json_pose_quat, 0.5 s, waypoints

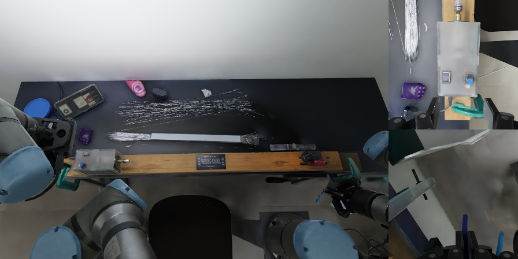R 142 -488 -5, 34 15 -93, -87 43 -25, 9. L 237 342 189, 1 1 -100, -100 0 -1, 54. Camera 75 -2 775, 37 -2 -93, -2 -100 1
{"right": {"position": [0.142, -0.488, -0.005], "rotation": [0.188, -0.532, 0.825, -0.032], "gripper": 0.009}, "left": {"position": [0.237, 0.342, 0.189], "rotation": [0.004, -0.707, 0.708, -0.001], "gripper": 0.054}}

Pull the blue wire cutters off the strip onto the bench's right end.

{"right": {"position": [0.123, -0.528, 0.092], "rotation": [-0.036, -0.749, 0.651, -0.118], "gripper": 0.000}, "left": {"rotation": [0.004, -0.707, 0.707, -0.001]}}
